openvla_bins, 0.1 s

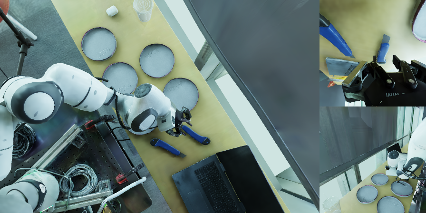R 121 102 1132, 53 47 71, 57 -81 11, 50. Camera 1185, 0 -14 -99

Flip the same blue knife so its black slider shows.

128 128 130 128 128 128 143
